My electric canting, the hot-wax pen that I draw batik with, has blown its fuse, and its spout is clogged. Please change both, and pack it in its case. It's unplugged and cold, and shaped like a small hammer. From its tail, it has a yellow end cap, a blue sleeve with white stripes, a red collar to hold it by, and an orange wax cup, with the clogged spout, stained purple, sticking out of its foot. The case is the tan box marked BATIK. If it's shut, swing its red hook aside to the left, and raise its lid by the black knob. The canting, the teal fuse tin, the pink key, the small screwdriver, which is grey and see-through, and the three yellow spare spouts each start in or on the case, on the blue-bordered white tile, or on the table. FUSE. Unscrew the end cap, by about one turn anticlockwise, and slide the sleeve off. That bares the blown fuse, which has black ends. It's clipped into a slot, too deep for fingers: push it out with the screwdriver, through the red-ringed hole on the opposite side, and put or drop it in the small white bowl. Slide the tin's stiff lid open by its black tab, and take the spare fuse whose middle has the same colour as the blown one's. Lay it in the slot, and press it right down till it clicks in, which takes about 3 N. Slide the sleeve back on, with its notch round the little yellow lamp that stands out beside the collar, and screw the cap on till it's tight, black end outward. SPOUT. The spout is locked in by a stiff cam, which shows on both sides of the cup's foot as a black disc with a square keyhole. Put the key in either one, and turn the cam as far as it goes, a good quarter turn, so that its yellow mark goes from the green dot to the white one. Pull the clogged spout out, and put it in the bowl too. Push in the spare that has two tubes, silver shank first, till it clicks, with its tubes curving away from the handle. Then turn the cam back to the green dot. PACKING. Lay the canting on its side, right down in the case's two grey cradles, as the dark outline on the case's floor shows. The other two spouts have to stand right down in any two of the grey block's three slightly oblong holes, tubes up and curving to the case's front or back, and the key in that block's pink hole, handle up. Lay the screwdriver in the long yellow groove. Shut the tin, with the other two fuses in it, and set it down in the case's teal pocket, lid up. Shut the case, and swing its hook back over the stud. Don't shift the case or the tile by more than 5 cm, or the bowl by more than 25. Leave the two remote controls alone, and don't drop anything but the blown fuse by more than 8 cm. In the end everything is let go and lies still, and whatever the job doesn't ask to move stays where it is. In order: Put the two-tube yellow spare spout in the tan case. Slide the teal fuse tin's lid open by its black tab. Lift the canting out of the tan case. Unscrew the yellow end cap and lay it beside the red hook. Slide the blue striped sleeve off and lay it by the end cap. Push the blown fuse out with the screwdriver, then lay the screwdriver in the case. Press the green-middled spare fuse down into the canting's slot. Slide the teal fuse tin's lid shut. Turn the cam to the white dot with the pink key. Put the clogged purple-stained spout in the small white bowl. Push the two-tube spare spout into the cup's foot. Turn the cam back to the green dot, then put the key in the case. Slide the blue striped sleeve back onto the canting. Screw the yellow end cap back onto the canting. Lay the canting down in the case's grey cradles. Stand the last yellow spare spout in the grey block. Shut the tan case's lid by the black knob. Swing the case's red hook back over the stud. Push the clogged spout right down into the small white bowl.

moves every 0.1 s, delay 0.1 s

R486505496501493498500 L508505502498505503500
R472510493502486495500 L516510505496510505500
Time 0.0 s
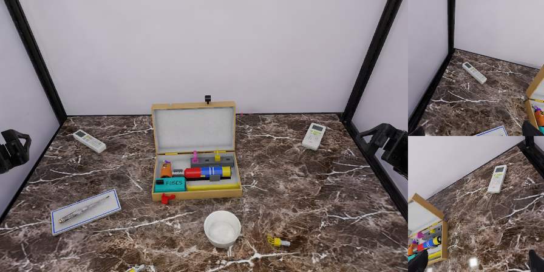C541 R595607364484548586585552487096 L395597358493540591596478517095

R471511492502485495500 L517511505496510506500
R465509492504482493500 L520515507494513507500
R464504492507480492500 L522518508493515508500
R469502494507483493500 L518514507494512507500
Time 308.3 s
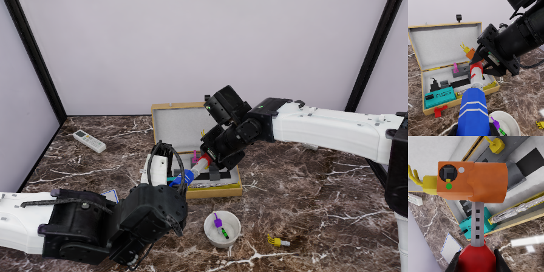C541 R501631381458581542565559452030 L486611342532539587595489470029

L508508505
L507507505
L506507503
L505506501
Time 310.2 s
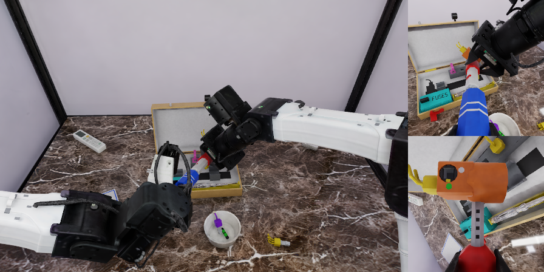C541 R501631381458581542565559452030 L489614343533538586594490468029

L500501505
L500501505
L501502506
L501502507
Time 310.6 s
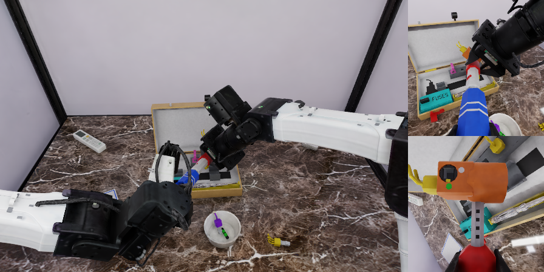C541 R501631381458581542565559452030 L489614344533538586594490468029

L502503509
L503503510
L503502508
L504502508
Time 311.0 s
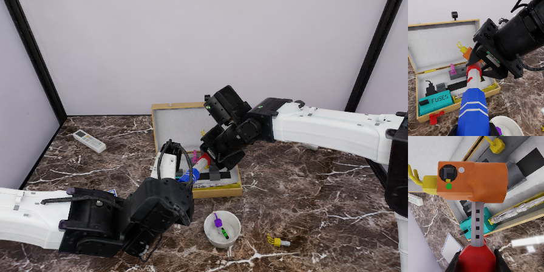C541 R501631381458581542565559452030 L489615347533539586594491469029

L504502508
L503502508
L503503509
L503503509
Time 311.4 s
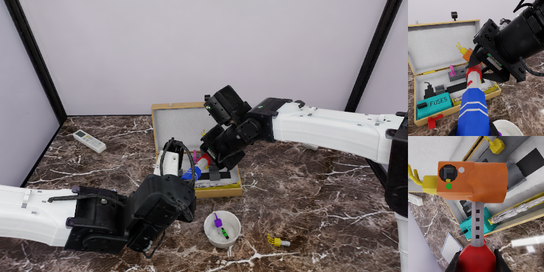C541 R501631381458581542565559452030 L490616349533538586594490469029

L503502508
L503503508
L503503508
L503502508
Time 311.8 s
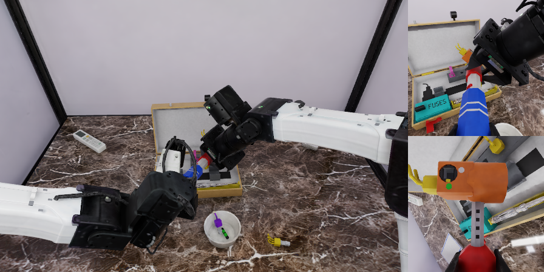C541 R501631381458581542565559452030 L491617351533538586594490468029

L503503508
L504503509
L503503508
L504503509
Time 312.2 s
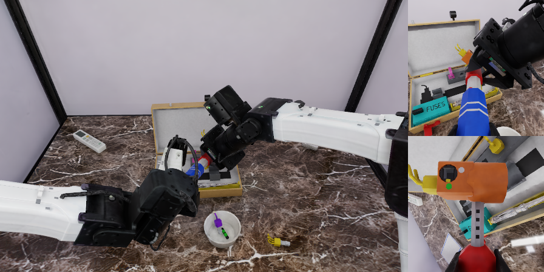C541 R501631380458581541565559452030 L492618353533538586594490469030

L504502509
L503502508
L503502509
L504502509
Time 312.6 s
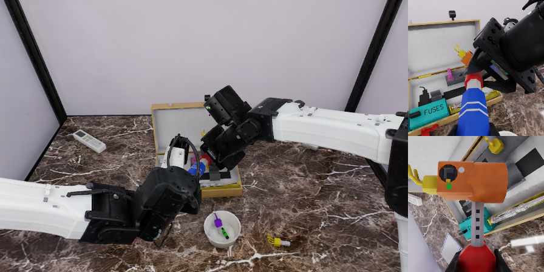C541 R501631380458581541565558452030 L493619355533538586594490468030

L504502509
L504502510
L504502510
L504502509
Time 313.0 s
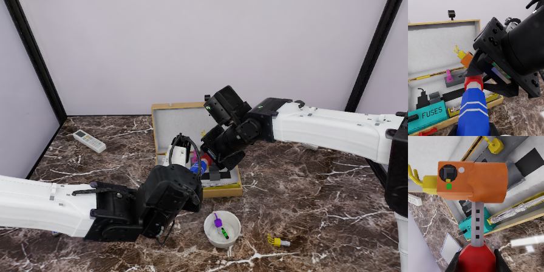C541 R502631380458581541565558452030 L493620357533537586594489468030

L504502510
L504502510
L504502510
L504502510
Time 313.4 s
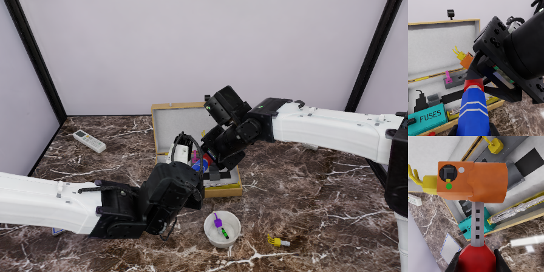C541 R502631380458581541565558452030 L494621359533538586594489468030

L504502510
L503502509
L503501507
L502500505
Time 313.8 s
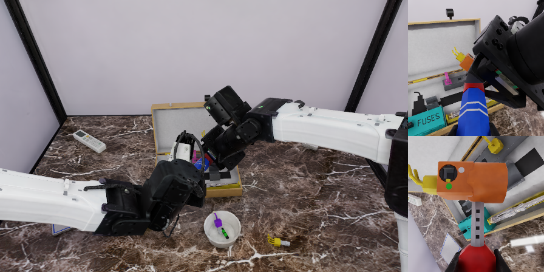C541 R502631380458581541565558452030 L495621361533537586594489468030

L501499504
L501499504
L501499504
L501499503
L501499503
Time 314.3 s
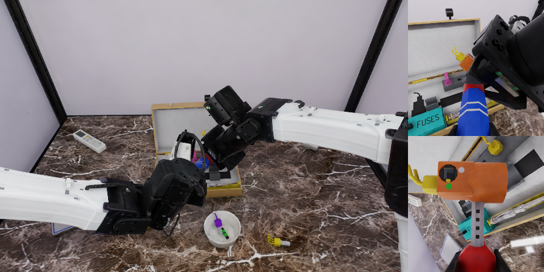C541 R502631381459581542565558452030 L495621362533538586594490468030

hold
hold
R499499499
R498499498
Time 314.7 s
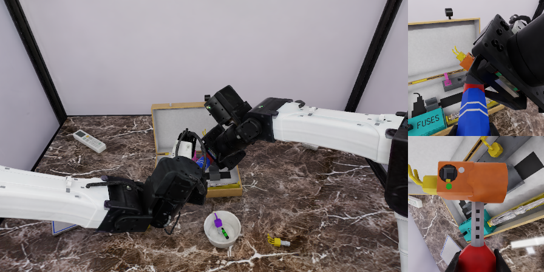C541 R502631381459581542565558452030 L495621362533539586594490468030

R498499498
R498499498
R499500498
R499499498
R499500498
R499499499
R499500498
R499500499
hold
R499500498
R499499499 L500500500500500500521
R499500499 L500500500500500500521
L500499499500500500516
R504500504 L502496496
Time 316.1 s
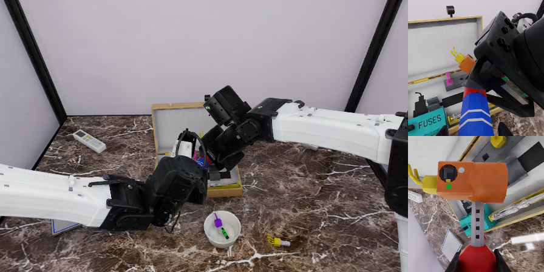C541 R500631379455581539565559452030 L495623363532540586595491469050

R507500507502503498490 L502494495
R507500507502503498490 L502494495
R507500507502503498490 L498489483
R506500506502503498490 L493484471
R505500505 L492482470
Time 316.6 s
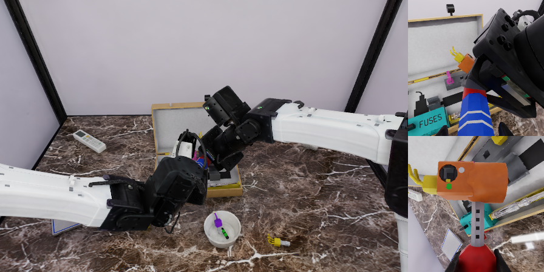C541 R500631379456581540565559452030 L495623361533540585594493467050

R504500503 L485479466
R503500502 L478484467500497499500
L481492473
L479499480500503505500
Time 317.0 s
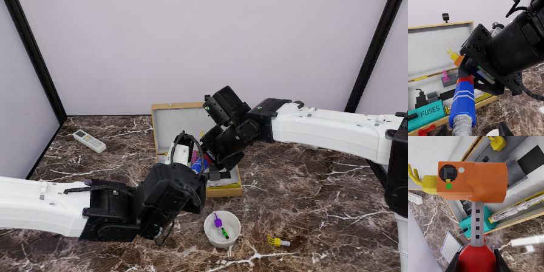C541 R501631380458581541565559452030 L494614350537538585593490464050

L477506488500508511500
L475513490500514516500
L477513490500519518500
L479516493500521519500
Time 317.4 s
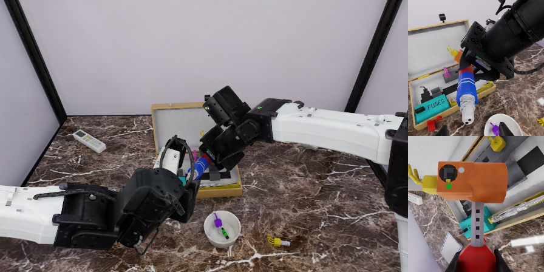C541 R501631380458581541565559452030 L489613346542541581589497455050

L481521495500523520500
L483525495500524521500
L484527496499525521500
L485526495499526520500
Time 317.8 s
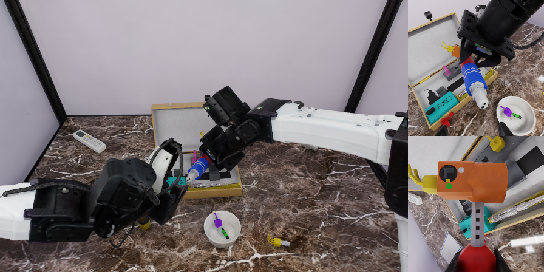C541 R501631380458581541566559452030 L484616347550548572578512439050

L486526495499526520500
L487527494499527520500
L487528494499527520500
L487529494499528520500
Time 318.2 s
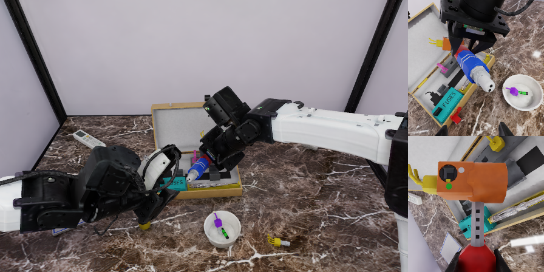C541 R501631380458581541566559452030 L480620349555557561560524424050

L486528493499528519500
L487527492499528519500
L488526492498528518500
L489524493498528518500
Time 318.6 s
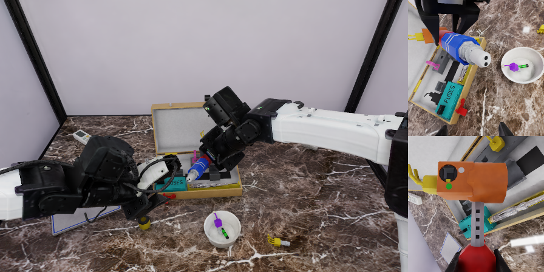C541 R501631380458581541566559452030 L475626349556567549537533413050

L490523495498528517500
L492521496498528517500
L491521496498528517500
L491521496498528517500
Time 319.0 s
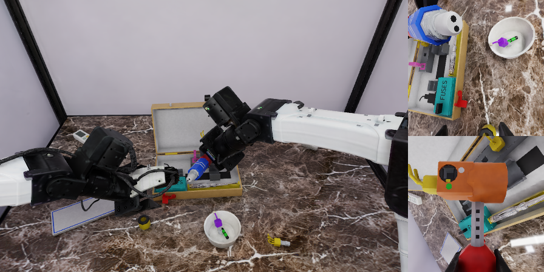C541 R501631380458581541566559452030 L472631350553577535510536407050

L490521496498528517500
L489522495497527517500
L488522495497527516500
L488522495497527516500
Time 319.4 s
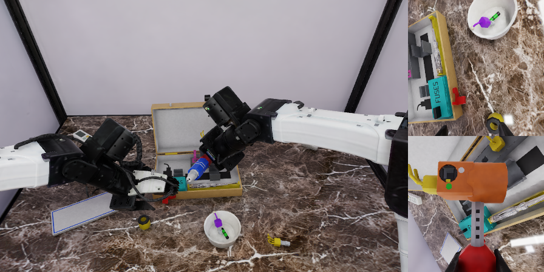C541 R501631380458581541566559452030 L470636352546585524482536408050

L487523495497526517500
L487523495496526517500
L486523495496526517500
L484523496496525517500
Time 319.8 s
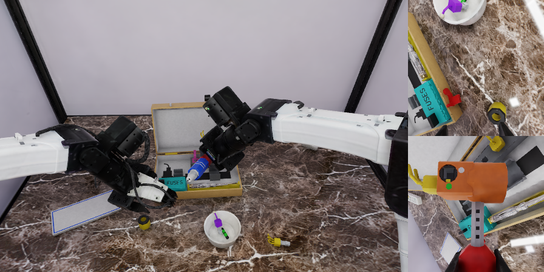C541 R501631380458581541566559452030 L468641353536592514456531416050

L483523495496525518500
L484523495497525519500
L484524495497525520500
L484523494497523519500
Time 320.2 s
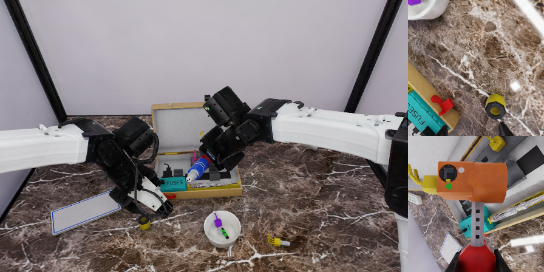C541 R501631380458581541566559452030 L466646354525597507434522428050

L484522493497521517500
L485518493497518515500
L488513492497513512500
L491512492497512511500
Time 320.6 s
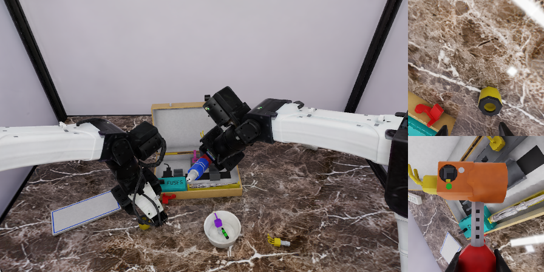C541 R501631380458581541566559452030 L463651355513599504421513440050

L492513490497511511500
L491515490496512512500
L491516490496512512500
L491512491496510510500
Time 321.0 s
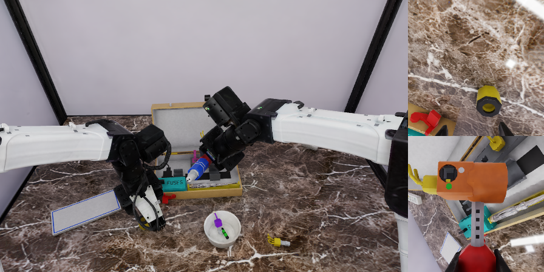C541 R501631380458581541566559452030 L463653356507600504415508449050

L492509490496506508500
L492506490496504506500
L493505490496502505500
L494505490496502505500
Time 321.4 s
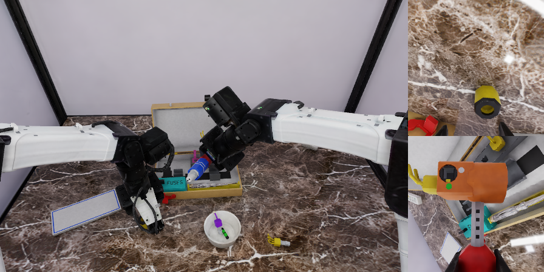C541 R501631380458581541566559452030 L462654356504600504412506452050

L494505490496502505500
L495505491496501504500
L496504494497501503500
L497502497
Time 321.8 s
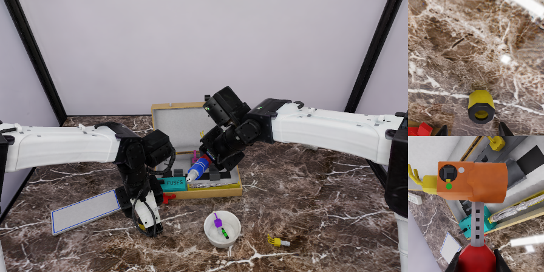C541 R501631380458581541566559452030 L461655354501600501412501453050

hold
hold
hold
hold
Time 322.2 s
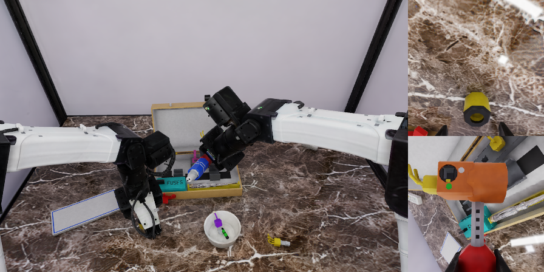C541 R501631380458581541566559452030 L461655353500600500411500454050

L498504501501503499500
L495507501501506500500
L495513501501506500500
L494517500500505500500
L496517500500503500500
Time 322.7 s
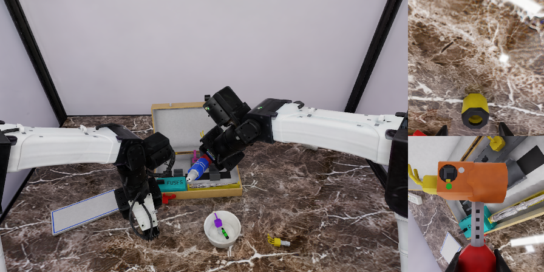C541 R501631380458581541566559452030 L460657353499600500409499459050

L497516501
L498516501
L497516500
L497516500
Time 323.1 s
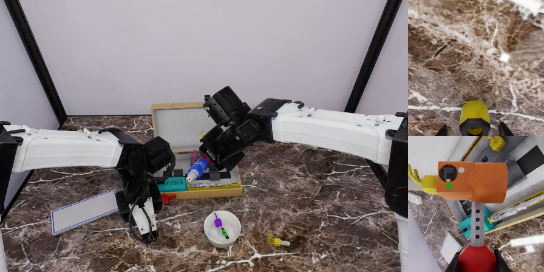C541 R501631380458581541566559452030 L460660353499600500408499461050

L497515500
L497512500
L497510500
L496508500
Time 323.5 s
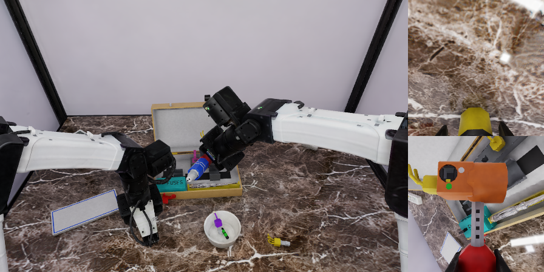C541 R501631380458581541566559452030 L461662353499600500408499461050

L496507499
L496507499
L495507499
L496506499
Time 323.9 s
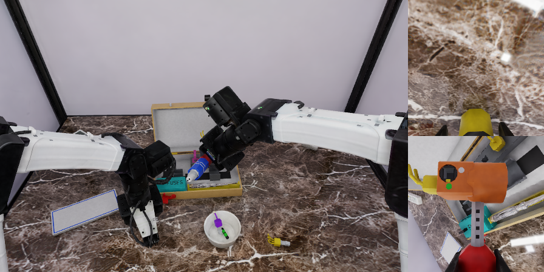C541 R501631380458581541566559452030 L460663353499600500408499461050

L497503501
L498501502
L499500502
hold
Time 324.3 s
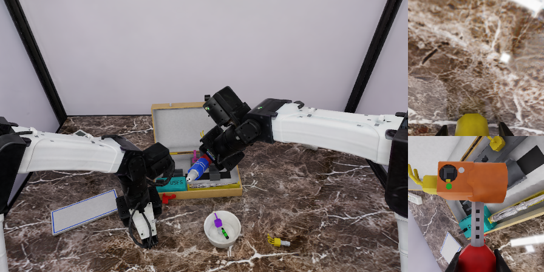C541 R501631380458581541566559452030 L460664353499600500408500460050

hold
L499500499500500500471
L500500499500500500471
L500500499500500500482
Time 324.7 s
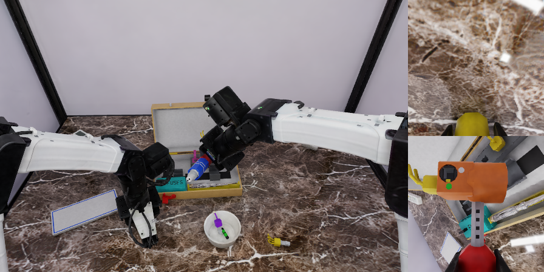C541 R501631380458581541566559452030 L460664353499600500408500460029

L500500500500500500493
L500500500500500500493
L500500500500500500493
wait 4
R499500501 L501490499
L501481498
R498500502 L502476498504492499490
R497500502 L503471499507485498490
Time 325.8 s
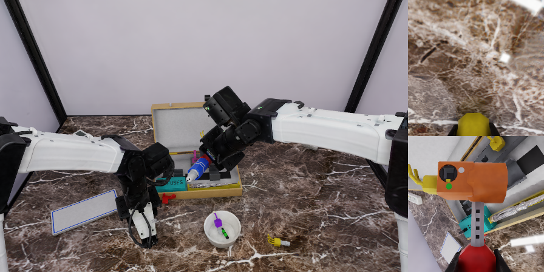C541 R501631380458581541566559452030 L459664352498600499408498460030

R496500503 L505468499511478497490
R496500503 L505467498513474496490
R495500504 L505471493513472496490
R495500505 L504475492512471495490
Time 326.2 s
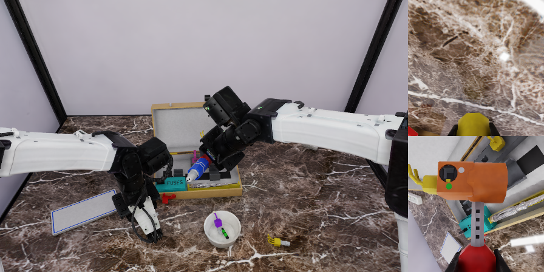C541 R501631380458581541566559452030 L460657352500600509418505443029

R494500505 L504476493512470494490
R494501505 L505476495512469492490
R494504505 L506475496513469490490
R494506505 L507475496513470489490
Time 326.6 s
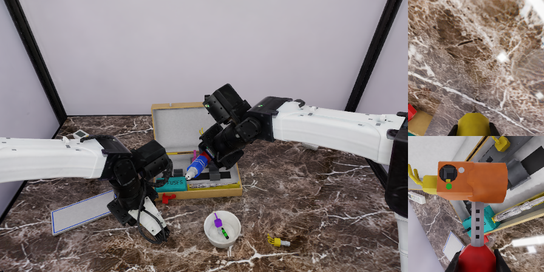C541 R500629381456580542565560453030 L459653349499599517435512425029

R494508505 L508475497513470488490
R494510505 L510475497513470487490
R494512505 L510476497513470486490
R494514505498500498490 L510476497513470485490
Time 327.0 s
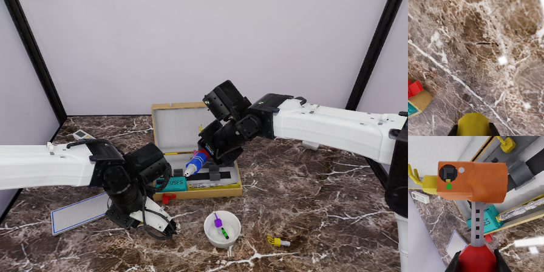C541 R499627381456579543564561454030 L460648347501597526457524413029

R494516505497500498490 L510476497513470483490
R494516505497500498490 L510475498513471482490
R493515505498500498490 L511475498513471481490
R494515506498500498490 L511474499513471481490
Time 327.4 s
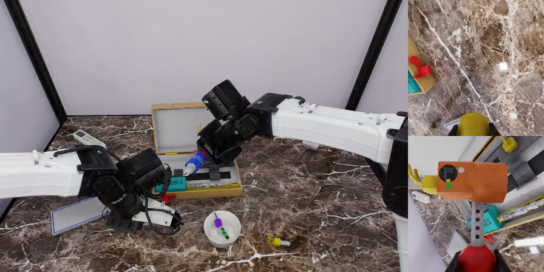C541 R499627382456579543564561454030 L461644345503594535481535408029

R494514506498500498490 L512475499512471480490
R493514506498500498490 L512475499512471479490
R493514506498500498490 L511475499511472478490
R494515506498500497490 L512474499511472477490
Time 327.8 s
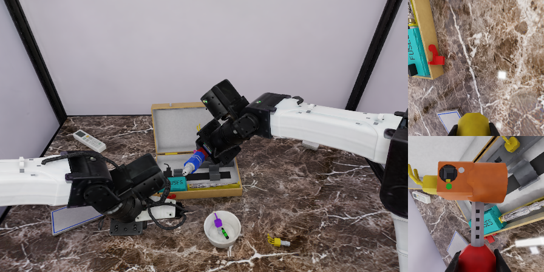C541 R498627382455578543564562454030 L463641343505590543508543410029

R494515506498500497490 L512474499511473476490
R494515506498500497490 L513474500511473475490
R495515505498500497490 L511478501509479480490
R495515505497500497490 L511479502509480480490
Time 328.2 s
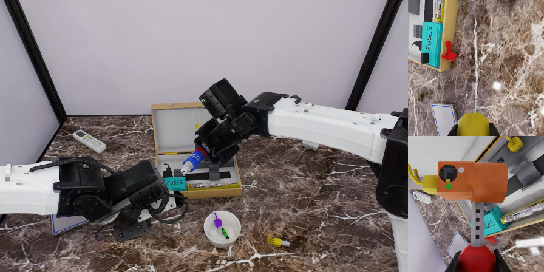C541 R497627383455579543564562454030 L464637341509586550533545417029

R495515505498500497490 L511479502508482481490
R495514505498500498490 L511478501508483480490
R497515504498500498490 L512477501508483480490
R497515503498500498490 L511477501508483479490
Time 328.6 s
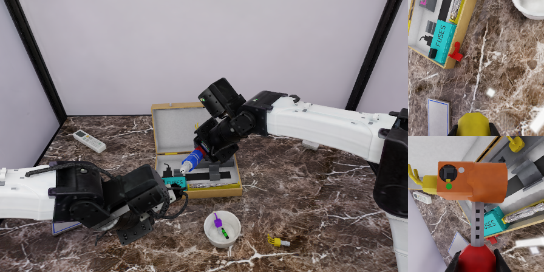C541 R497627383455579543564561454030 L465635341510583554548544424029

R498515503498500498490 L512477501508483479490
R498516503498500498490 L510479502507486482490
R498514503498500498490 L509481503507490486490
R498513503 L507483504506493489490
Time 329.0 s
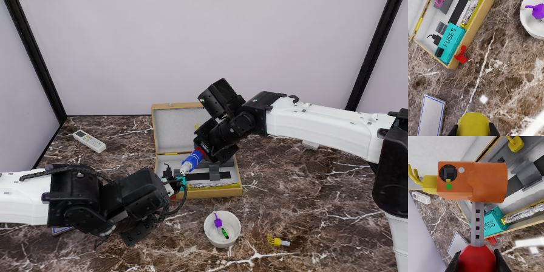C541 R497627383456579543564561454030 L467633340512581558561540431029

R498513503 L507484503506495491490
R498511503 L507485503505497492490
R498505502 L507485502505497492490
R499497502 L506487502504498493490
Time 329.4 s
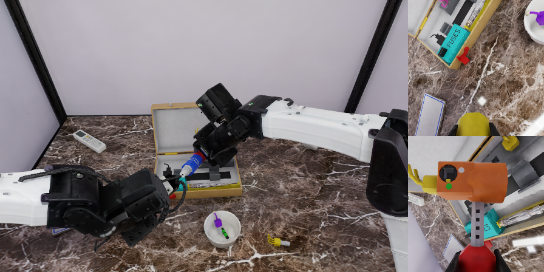C541 R497632384458581541566558452030 L467632340513579560564540434029

R499493501 L505490502503498495490
R499494501 L503494502502499497490
R500497500 L502498501
hold
